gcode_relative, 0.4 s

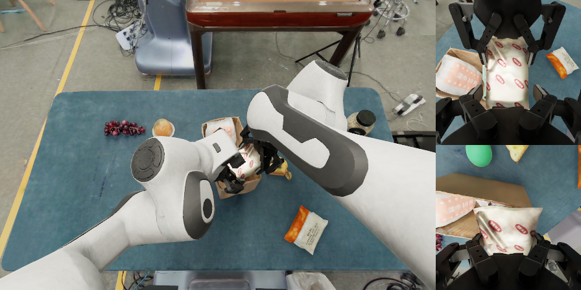R 471 -95 217, -21 36 -91, -86 -51 0, 75. L 438 -43 236, 26 -44 -86, -86 -51 1, 85. Camera 230 -15 859, 41 2 -91, 2 -100 -1

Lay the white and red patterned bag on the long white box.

T2 G91 G1 X1.8 Y-2.9 Z-11.5 A0.0 B0.0 C0.0 S85.0
